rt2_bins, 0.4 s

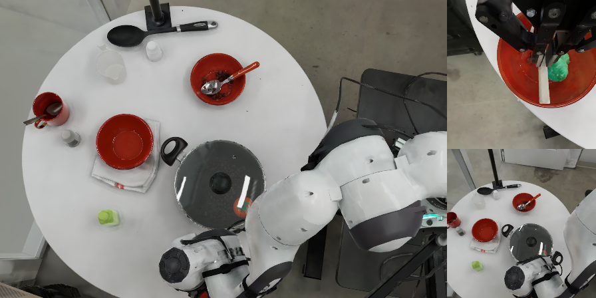R 509 316 76, -23 7 -97, -27 -96 -1, 11. Camera 500 254 1437, 3 -21 -98, -98 -18 1

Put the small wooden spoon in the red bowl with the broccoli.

0 127 128 119 128 128 128 255
